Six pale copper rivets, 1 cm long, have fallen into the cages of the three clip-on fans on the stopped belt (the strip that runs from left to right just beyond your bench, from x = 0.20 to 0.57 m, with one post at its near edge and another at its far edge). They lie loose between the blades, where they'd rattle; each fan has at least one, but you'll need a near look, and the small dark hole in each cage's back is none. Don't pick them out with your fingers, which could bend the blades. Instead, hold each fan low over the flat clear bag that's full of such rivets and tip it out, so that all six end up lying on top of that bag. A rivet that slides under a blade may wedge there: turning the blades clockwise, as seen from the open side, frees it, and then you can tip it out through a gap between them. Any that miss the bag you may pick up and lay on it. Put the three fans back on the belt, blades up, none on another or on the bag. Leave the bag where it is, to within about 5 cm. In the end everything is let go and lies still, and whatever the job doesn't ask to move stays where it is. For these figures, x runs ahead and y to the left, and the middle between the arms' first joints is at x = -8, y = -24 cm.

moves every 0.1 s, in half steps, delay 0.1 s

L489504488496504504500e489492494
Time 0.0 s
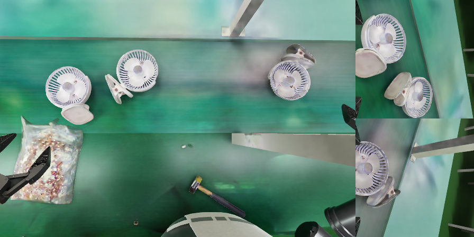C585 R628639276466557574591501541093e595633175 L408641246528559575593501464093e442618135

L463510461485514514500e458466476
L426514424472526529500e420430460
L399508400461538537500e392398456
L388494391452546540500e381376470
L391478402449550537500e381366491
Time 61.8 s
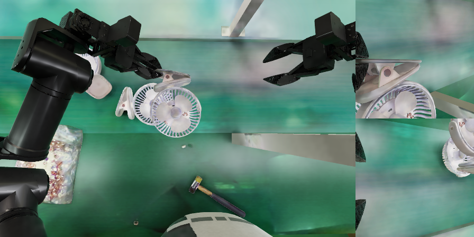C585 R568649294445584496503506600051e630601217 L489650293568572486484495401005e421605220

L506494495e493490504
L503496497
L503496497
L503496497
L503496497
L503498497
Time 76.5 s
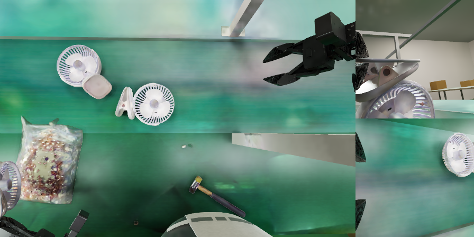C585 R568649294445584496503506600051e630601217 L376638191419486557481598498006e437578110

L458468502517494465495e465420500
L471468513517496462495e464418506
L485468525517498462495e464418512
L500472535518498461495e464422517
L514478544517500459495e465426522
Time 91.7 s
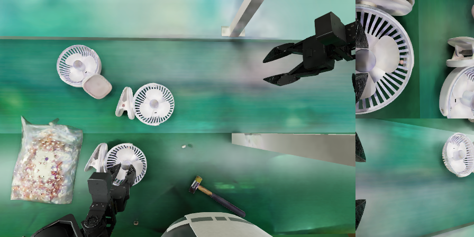C585 R568649294445584496503506600051e630601217 L459682219508586551600494494034e395574153

Le511502473
Le511502473
hold
hold
hold
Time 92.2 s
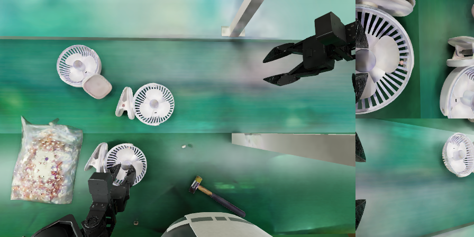C585 R568649294445584496503506600051e630601217 L459682219508586551600494494034e395574151

hold
hold
hold
hold
hold
hold
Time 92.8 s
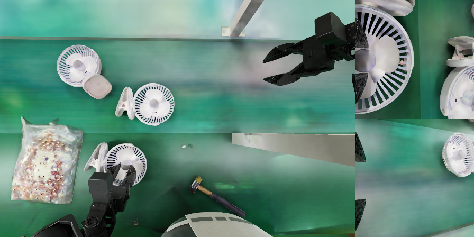C585 R568649294445584496503506600051e630601217 L459682219508586551600494494034e395574151

L499502501501504499490
L499502501501510499490
L499504499500512500490
L499502496500514500490
L499502496500514500490
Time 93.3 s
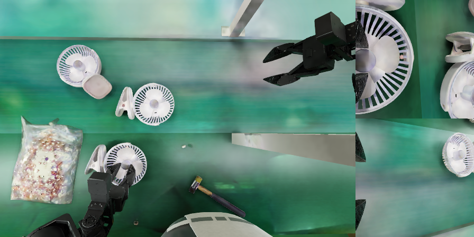C585 R568649294445584496503506600051e630601217 L459682220512585551599494487034e395572152

L499504496500514500490
L499502499500514500490
L500502497499512501490
L499502496499512501490
L500502497500514500490
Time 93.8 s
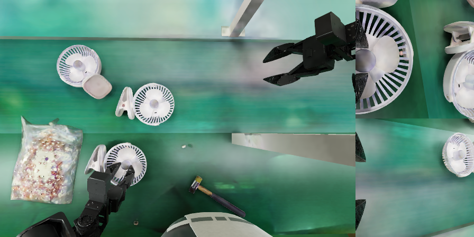C585 R568649294445584496503506600051e630601217 L459682219517585550597494476034e394569153

L500502497500514500490
L499502499500514500490
L499502499500514500490
L499502499500514497490
L500502497499508499490
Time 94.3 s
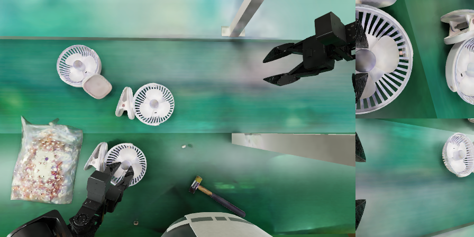C585 R568649294445584496503506600051e630601217 L459682219524584548593494465034e393567154

hold
hold
hold
hold
L501502499500508500490
L501504499500514500490
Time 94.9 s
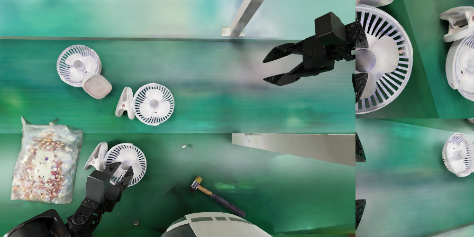C585 R568649294445584496503506600051e630601217 L459682219525585547592494462034e393566154

L500504497501516499490
L497502497500516500490
L497502497500514500490
L497502497500516500490
L497502497500516500490
